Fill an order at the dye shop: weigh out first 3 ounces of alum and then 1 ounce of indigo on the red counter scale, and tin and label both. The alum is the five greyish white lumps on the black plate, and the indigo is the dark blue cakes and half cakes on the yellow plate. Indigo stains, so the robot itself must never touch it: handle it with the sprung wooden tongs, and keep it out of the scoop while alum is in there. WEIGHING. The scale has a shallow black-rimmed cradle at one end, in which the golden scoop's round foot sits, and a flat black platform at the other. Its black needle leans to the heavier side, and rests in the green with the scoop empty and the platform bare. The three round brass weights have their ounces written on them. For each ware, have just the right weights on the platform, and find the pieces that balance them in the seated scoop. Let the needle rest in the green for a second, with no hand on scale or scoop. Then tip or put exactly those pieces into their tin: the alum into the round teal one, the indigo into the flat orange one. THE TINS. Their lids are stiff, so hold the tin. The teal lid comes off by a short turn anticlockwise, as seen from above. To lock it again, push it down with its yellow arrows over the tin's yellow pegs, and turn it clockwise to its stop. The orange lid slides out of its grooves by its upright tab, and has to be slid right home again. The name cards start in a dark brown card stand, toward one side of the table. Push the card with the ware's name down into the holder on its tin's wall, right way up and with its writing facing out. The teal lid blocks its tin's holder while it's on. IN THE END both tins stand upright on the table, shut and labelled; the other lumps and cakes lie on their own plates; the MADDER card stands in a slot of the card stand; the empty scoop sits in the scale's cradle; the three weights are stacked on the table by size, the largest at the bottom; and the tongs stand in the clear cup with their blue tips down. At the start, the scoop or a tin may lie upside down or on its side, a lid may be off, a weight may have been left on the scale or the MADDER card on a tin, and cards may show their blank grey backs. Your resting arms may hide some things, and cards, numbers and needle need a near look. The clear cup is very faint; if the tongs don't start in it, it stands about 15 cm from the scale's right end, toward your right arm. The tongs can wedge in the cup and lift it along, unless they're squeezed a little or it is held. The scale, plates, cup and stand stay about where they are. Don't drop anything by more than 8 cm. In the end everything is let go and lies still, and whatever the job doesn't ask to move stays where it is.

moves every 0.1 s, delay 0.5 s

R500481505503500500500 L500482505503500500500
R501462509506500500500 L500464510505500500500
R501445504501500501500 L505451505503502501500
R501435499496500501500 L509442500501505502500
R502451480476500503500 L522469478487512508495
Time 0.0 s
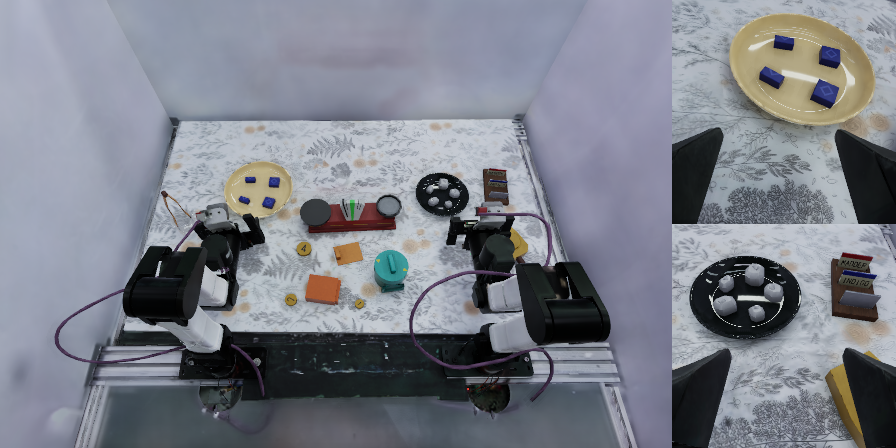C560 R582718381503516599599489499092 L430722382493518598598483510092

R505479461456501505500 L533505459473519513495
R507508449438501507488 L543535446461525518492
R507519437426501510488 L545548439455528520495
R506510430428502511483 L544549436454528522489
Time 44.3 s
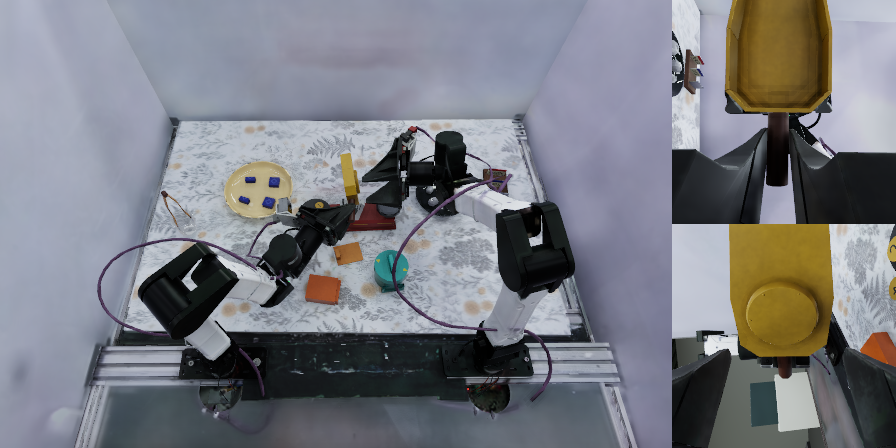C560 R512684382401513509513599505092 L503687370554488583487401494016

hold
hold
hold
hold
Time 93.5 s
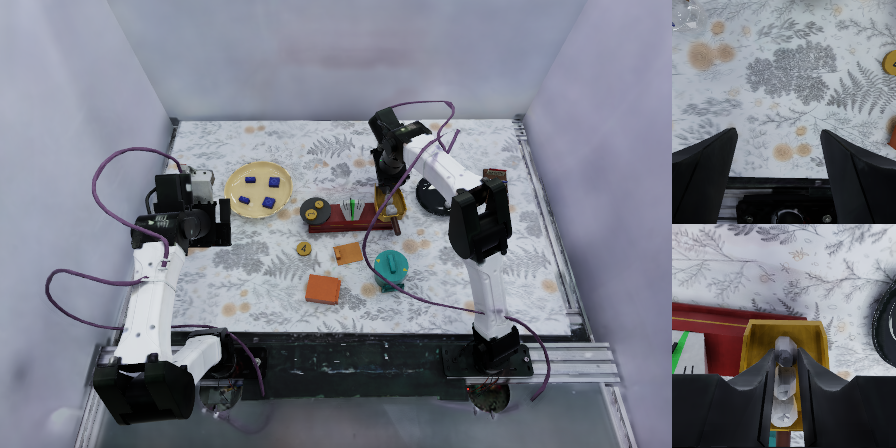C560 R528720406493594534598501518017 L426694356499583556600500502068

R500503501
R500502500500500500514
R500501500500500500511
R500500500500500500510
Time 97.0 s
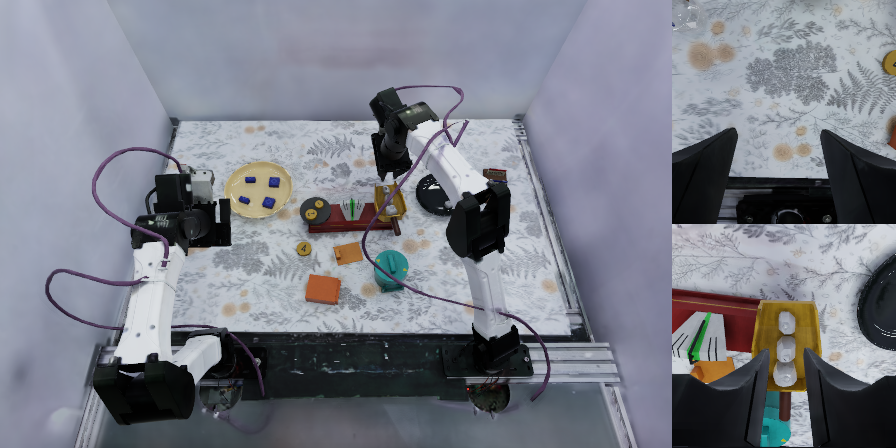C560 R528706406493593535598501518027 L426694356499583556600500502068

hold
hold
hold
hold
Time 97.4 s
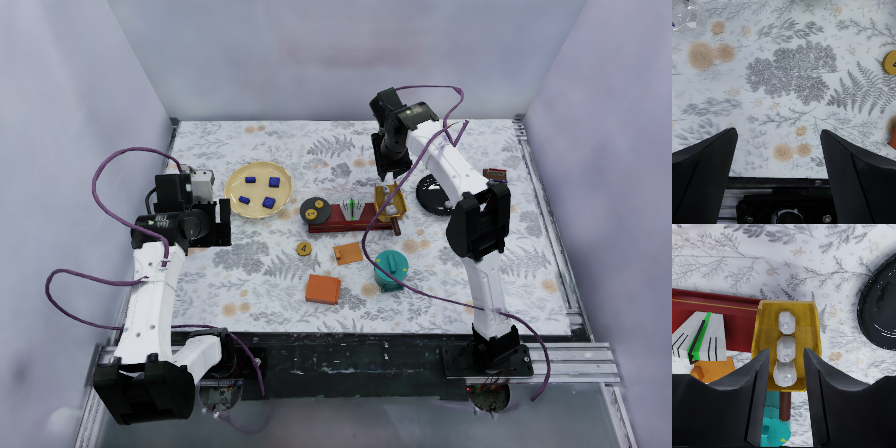C560 R528706406493593535598501518027 L426694356499583556600500502068

hold
hold
hold
R499497490499500500500
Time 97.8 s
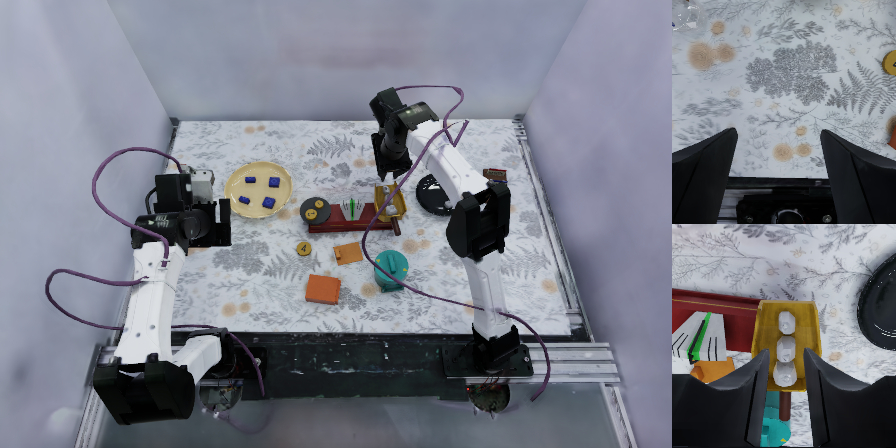C560 R528706407493593535598501518027 L426694356499583556600500502068

R498496478497500500500
R498498456493500500500
R498496439490500500500
R495491428489501501500
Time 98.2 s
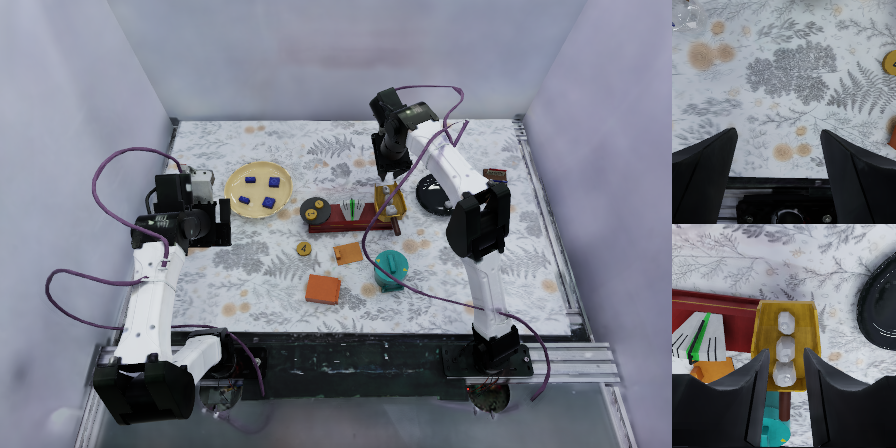C560 R528706407493593535598501518027 L426694356499583556600500502068

R493490425489502502500
R495495422486503502500
R497500419484504501500
R497503420483504500506
R498504420482504500506
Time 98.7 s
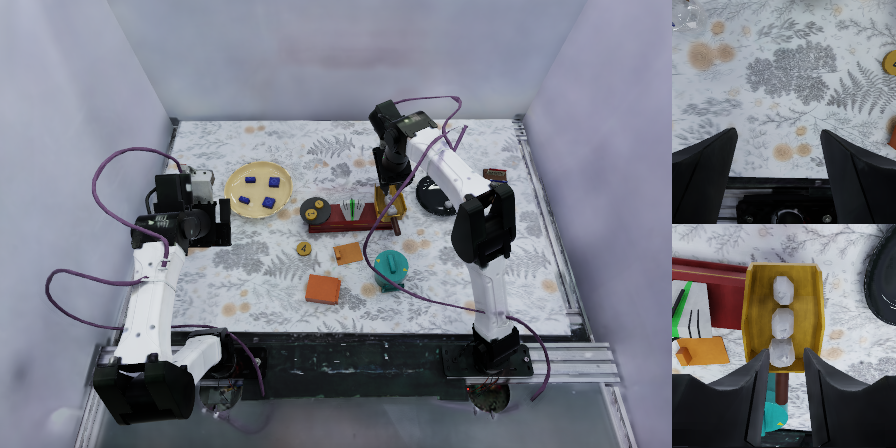C560 R529709393497597526598498520027 L426694356499583556600500502068

R498507431484504500506
R499511441486504501500
R500514459489504501500
R499516473492504500500
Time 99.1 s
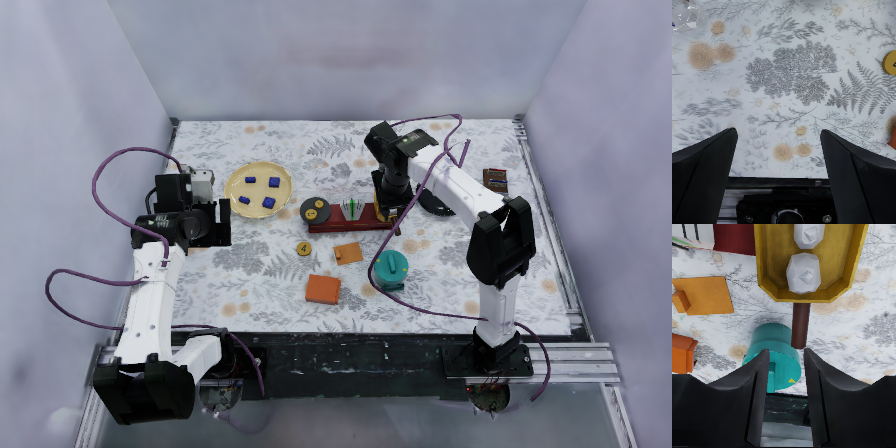C560 R529709372498599515598499520028 L426694356499583556600500502068

R496510485495504501500
R495505491497503502500
R496503492497502502500
R497502491497502502500
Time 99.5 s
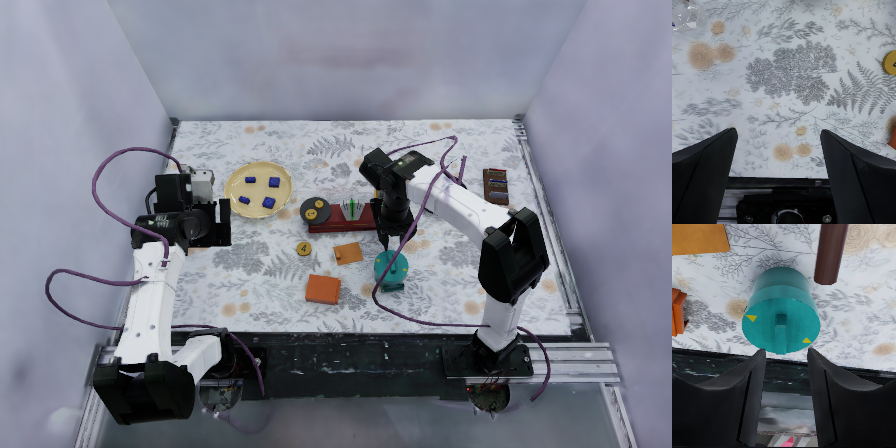C560 R529712355500600503598499519034 L426694356499583556600500502068

R498502490497502501500
R499502490496502501500
R499501491497501501500
R499499494
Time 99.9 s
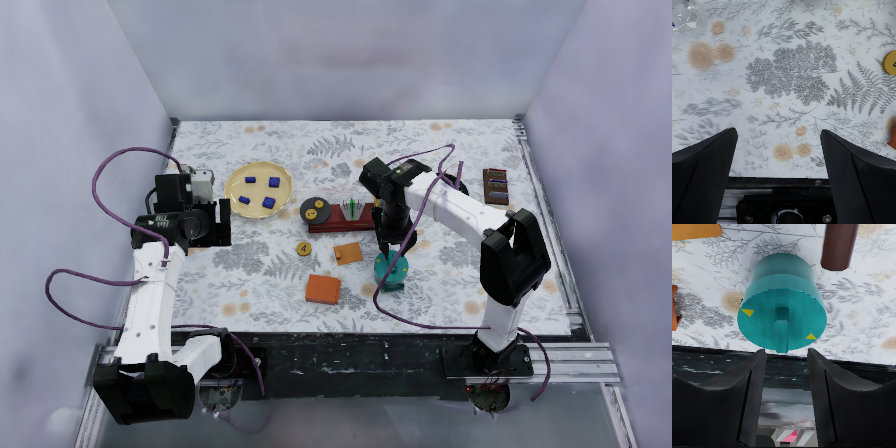C560 R529714354500600502598500517034 L426694356499583556600500502068

R500499495
R500498497
R501497499
R501498500
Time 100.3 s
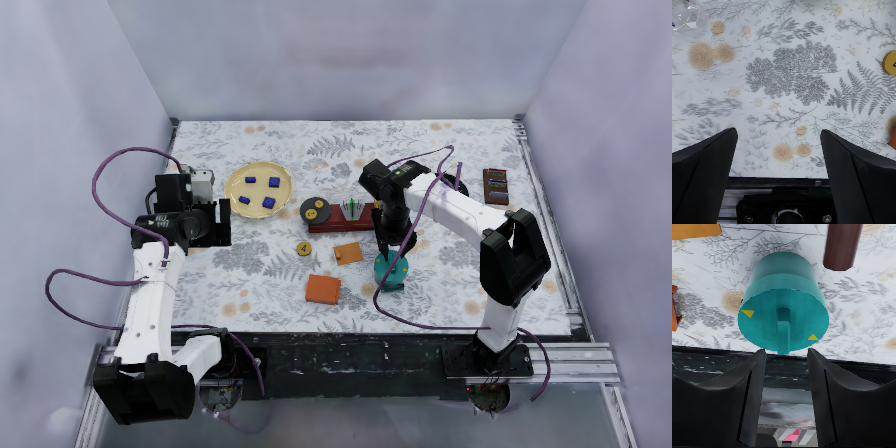C560 R529715353500600500599500516034 L426694356499583556600500502068

hold
hold
hold
R501505500
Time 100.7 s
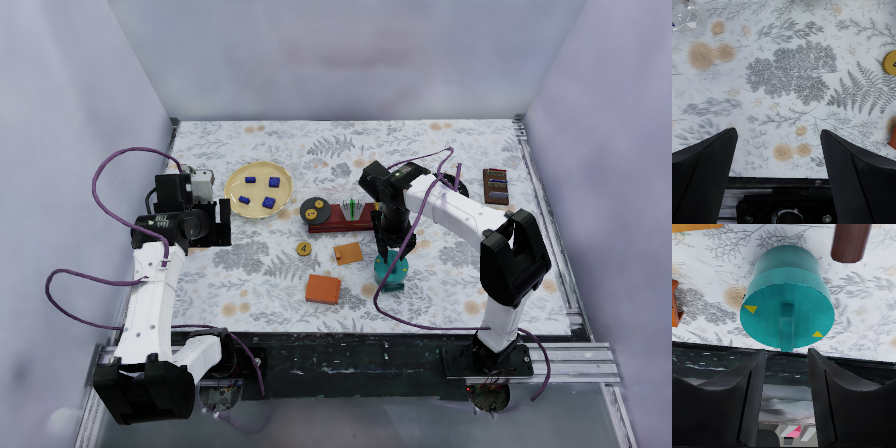C560 R528715352499600499599501516034 L426694356499583556600500502068

R501510499
R501516499
R499520501
R497518504
R495515506
R495511506
R495508505
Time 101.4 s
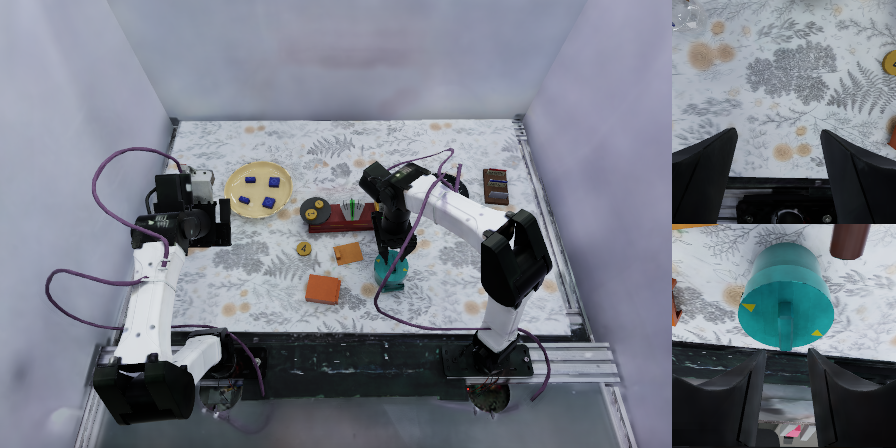C560 R529717351500600497599500516034 L426694356499583556600500502068

R496507504
R497506503
R497506503
R497506502
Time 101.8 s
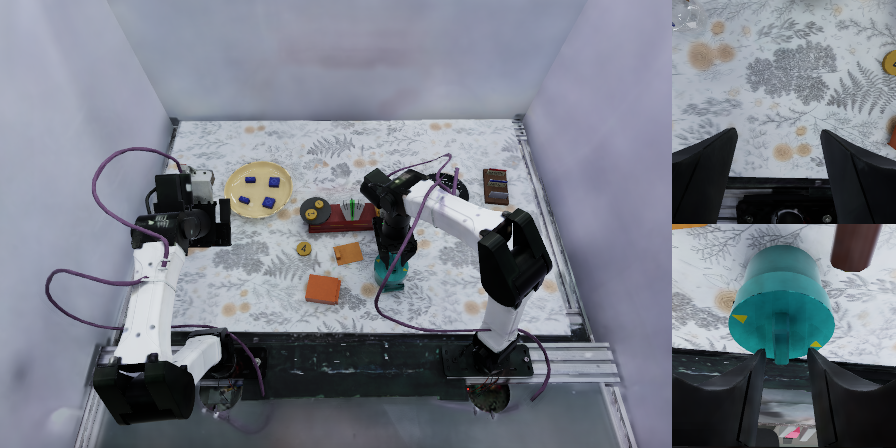C560 R529720350500600498599501516034 L426694356499583556600500502068

R498505502
R499505501
R500504501499501499466
R500504500499501499466
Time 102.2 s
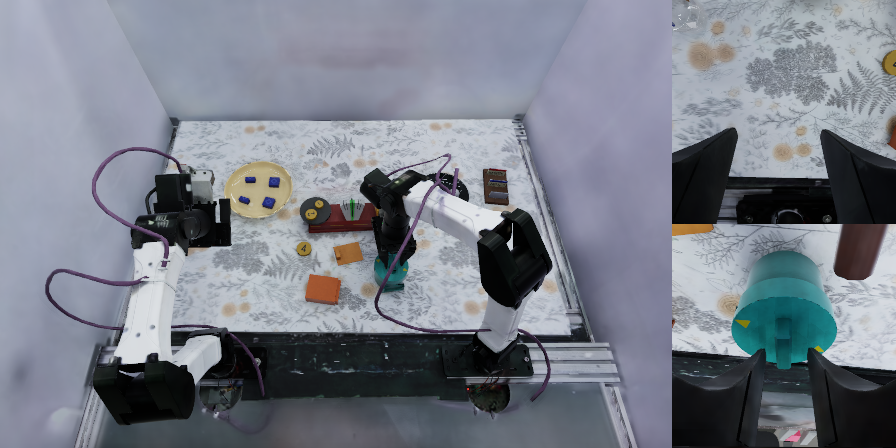C560 R529721351499600499599501516034 L426694356499583556600500502068

R500503500499501499477
R500503500499501499490
R500503500499500499489
R500503500499500500489
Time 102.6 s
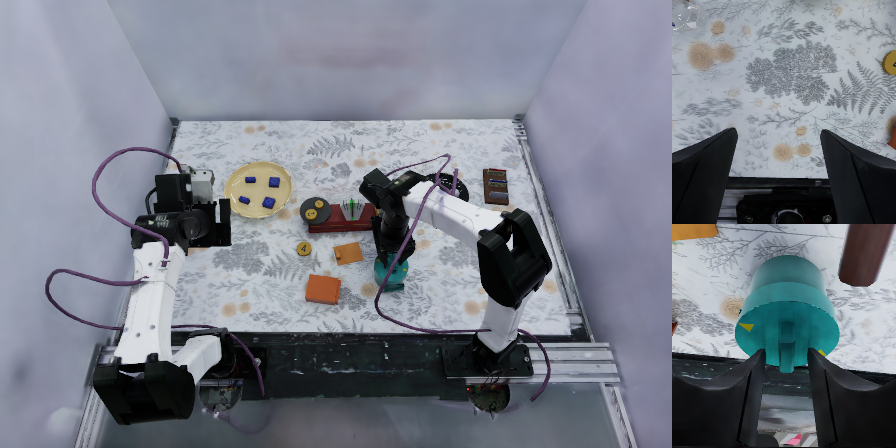C560 R528721351498600500599502516023 L426694356499583556600500502068

R500503500
R500503500
R501503500
R501503500
R501503500
R501503500
R501503500
R501503500
R498489504501500501490
R495475508503501502490
R495468506504488502490
R496463503504476502490
R500470496503462501490
R504477490502452499490
R508481489502447498490
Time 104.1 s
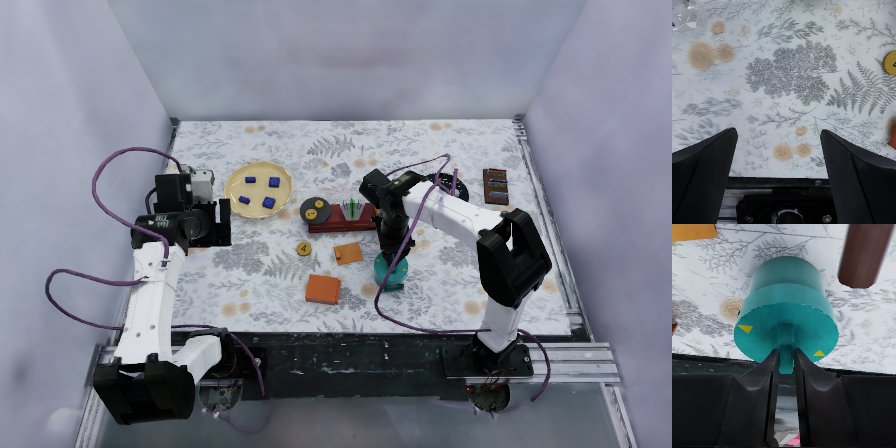C560 R528721352498600500599502516012 L426694356499583556600500502068

R508481490502444499490
R510482489502443499490
R513483488501442499490
R513484488501442499490
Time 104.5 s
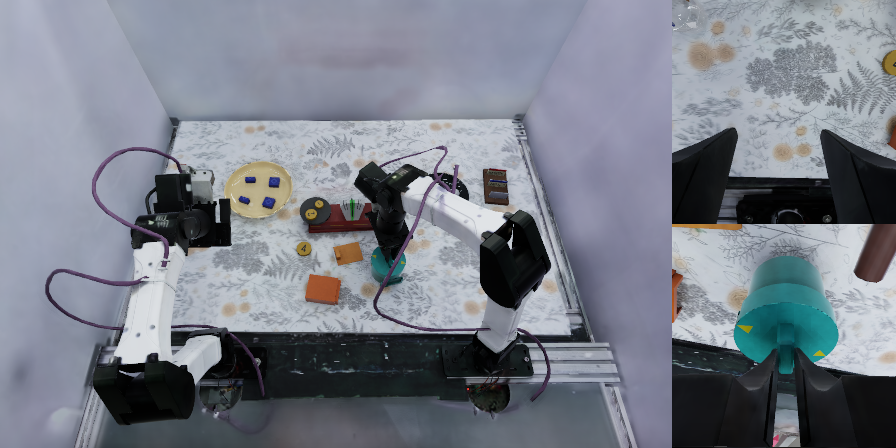C560 R527716352497600501592502539012 L426694356499583556600500502068

R514485488501442499490
R512487490501442499490
R510487491502442500490
R509490493502446500490
